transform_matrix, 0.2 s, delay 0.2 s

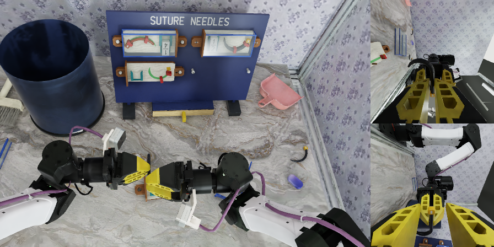R 220 1 205, -5 100 0, -2 0 100, 44. L 256 16 202, 3 -100 0, 1 0 100, 6. Camera -1 2 841, 51 -11 -85, -4 -99 11
right matrix: -0.999 -0.015 -0.046 0.220 -0.046 -0.002 0.999 0.001 -0.015 1.000 0.002 0.205; gripper: 0.044
left matrix: 0.999 0.008 0.032 0.256 0.032 0.004 -0.999 0.016 -0.008 1.000 0.003 0.202; gripper: 0.006

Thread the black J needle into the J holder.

right matrix: -1.000 0.010 -0.028 0.224 -0.028 0.007 1.000 0.001 0.010 1.000 -0.006 0.201
left matrix: 0.999 0.008 0.032 0.256 0.032 0.004 -0.999 0.016 -0.008 1.000 0.003 0.201; gripper: 0.000
